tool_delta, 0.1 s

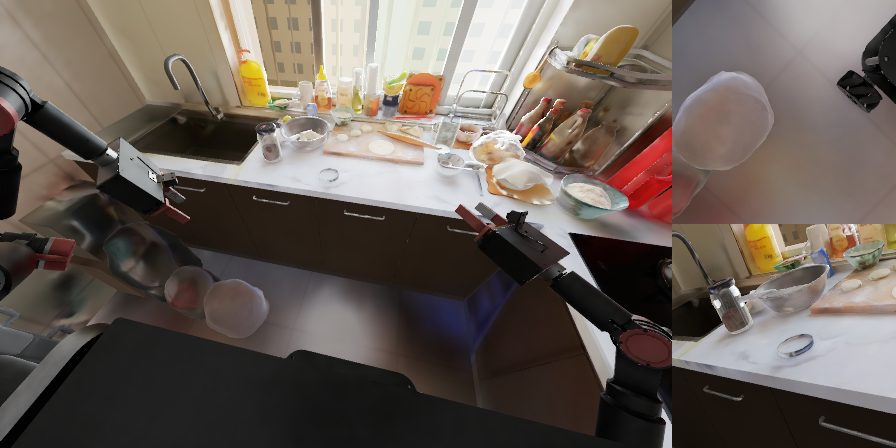R 286 353 333, -46 1 89, 83 35 43, 70. L -379 392 385, 25 95 16, 51 1 -86, 70. Base. Head 12 50. Camera 625, -1 76 64, 100 1 0

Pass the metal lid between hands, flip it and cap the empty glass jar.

R500500500 B510499499
